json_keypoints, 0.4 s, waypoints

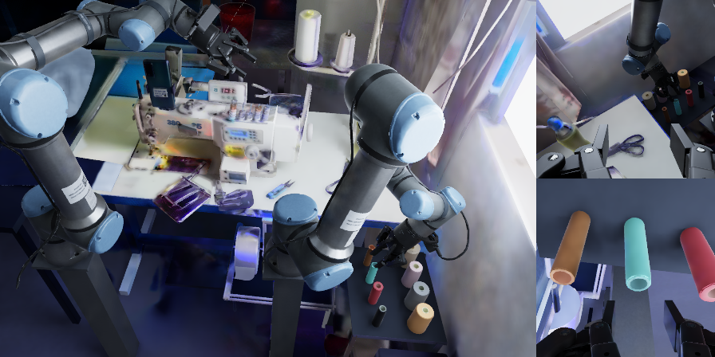R 40 -603 128, -9 52 -85, -98 -18 0, 41. L 308 -185 626, -26 -84 -47, -83 44 -34, 51. Camera -722 -267 1242, 70 1 -71, 4 -100 2
{"right": {"points": [50.9, -664.4, 229.8, 69.8, -597.1, 127.5, 9.3, -608.0, 127.7]}, "left": {"points": [338.6, -84.2, 682.8, 277.9, -169.6, 614.2, 337.2, -201.2, 638.2]}}

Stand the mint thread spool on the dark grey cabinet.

{"right": {"points": [50.8, -664.4, 259.8, 92.5, -593.1, 157.5, -13.4, -612.0, 157.7]}, "left": {"points": [338.5, -86.0, 683.1, 278.4, -170.6, 613.3, 337.1, -202.3, 637.1]}}
